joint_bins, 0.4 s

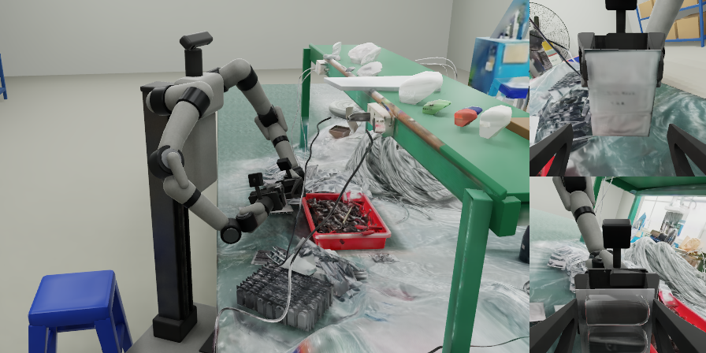R joints -11 59 -51 -90 46 -65 -63, 315 -90 168, -4 99 16, 95 -2 30, 58. L joints -23 40 -64 -85 18 -49 -34, 329 -47 130, -2 -100 1, -95 2 -30, 75. Camera 900 -1702 840, -34 88 -34, 93 36 0

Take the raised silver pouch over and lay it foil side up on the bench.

128 128 128 128 128 128 127 150 127 127 122 113 113 148 153 216
